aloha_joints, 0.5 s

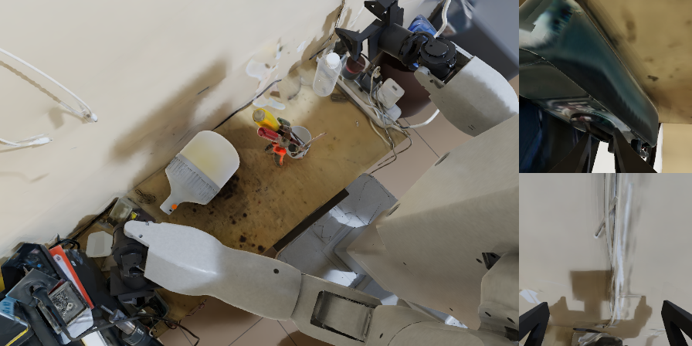R joints 30 -3 -3 125 -4 -27 0, 452 -249 178, 93 -1 -36, -2 -100 0, 89. L joints 0 -3 28 -98 -132 25 99, 357 511 57, -31 48 -82, -58 -78 -24, 18. Camera 241 255 970, 14 -14 -98, -70 -71 0
[-0.002, -0.054, 0.482, -1.711, -2.303, 0.444, 1.734, 0.20, 0.522, -0.060, -0.046, 2.185, -0.076, -0.464, -0.008, 0.99]

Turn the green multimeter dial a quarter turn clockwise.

[-0.058, 0.020, 0.375, -1.689, -2.294, 0.274, 1.728, 0.16, 0.522, -0.060, -0.046, 2.185, -0.076, -0.464, -0.008, 1.00]
